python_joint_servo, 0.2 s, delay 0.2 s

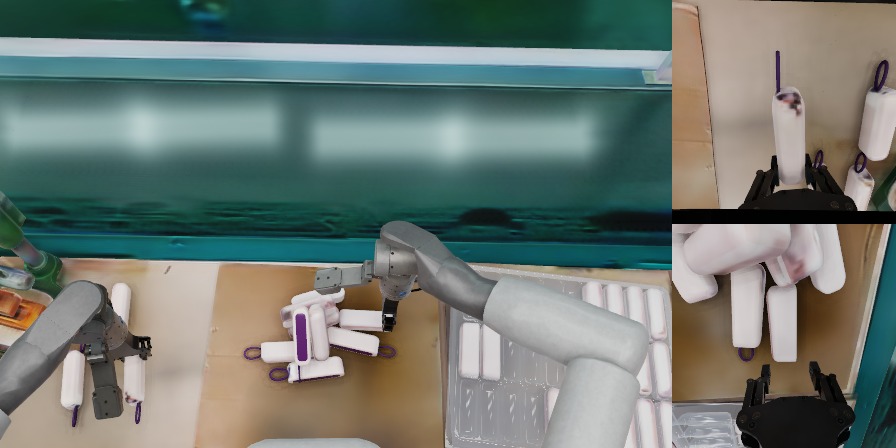R joints 91 26 -112 -82 32 51 54, 444 -104 70, 1 -1 -100, 100 -1 1, 49. L joints -63 77 80 -104 29 -52 -67, 343 369 68, 0 0 -100, -15 99 0, 28. Camera 59 -4 1197, 45 0 -89, 2 -100 1
right.servo_j([1.583, 0.447, -1.959, -1.428, 0.557, 0.894, 0.950])
right.gripper.move(0.049)
left.servo_j([-1.104, 1.351, 1.395, -1.812, 0.499, -0.903, -1.168])
left.gripper.move(0.028)

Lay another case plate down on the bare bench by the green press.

right.servo_j([1.563, 0.450, -1.956, -1.426, 0.561, 0.899, 0.931])
right.gripper.move(0.051)
left.servo_j([-1.088, 1.343, 1.401, -1.799, 0.534, -0.898, -1.136])
left.gripper.move(0.000)
